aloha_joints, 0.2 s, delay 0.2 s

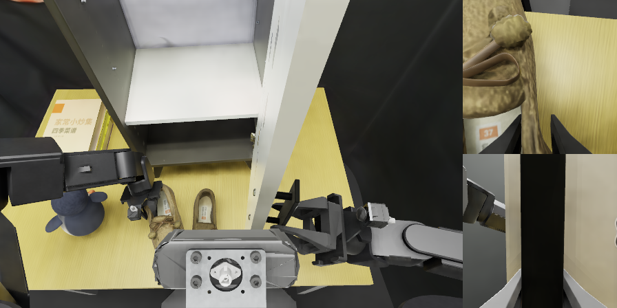R joints -37 67 78 -138 -47 10 -30, 191 -76 491, 13 93 34, 99 -13 0, 30. L joints 65 -39 -109 88 -57 -46 57, 318 223 133, -46 -12 -88, -13 99 -7, 24. Camera 61 -1 886, 52 -1 -85, -1 -100 1
[1.134, -0.678, -1.895, 1.527, -1.000, -0.803, 0.994, 0.24, -0.653, 1.177, 1.366, -2.415, -0.823, 0.168, -0.520, 0.30]

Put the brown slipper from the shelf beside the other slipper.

[1.120, -0.581, -2.005, 1.358, -1.122, -0.649, 1.024, 0.00, -0.651, 1.173, 1.368, -2.411, -0.820, 0.163, -0.519, 0.00]
